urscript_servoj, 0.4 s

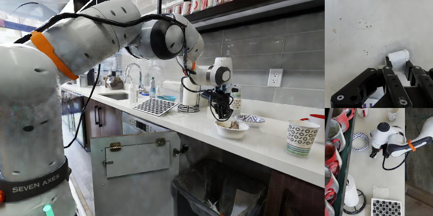R joints -3 55 6 -61 -6 128 24, 824 3 16, 18 0 -98, 37 93 7, 24. Camera -3 -422 269, 64 73 -21, 76 -65 3
servoj([-0.0583, 0.9606, 0.1012, -1.0680, -0.0993, 2.2257, 0.4157])
rq_move(186)

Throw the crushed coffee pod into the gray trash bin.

servoj([-0.0634, 0.9421, 0.1062, -1.0674, -0.0921, 2.2031, 0.4109])
rq_move(255)
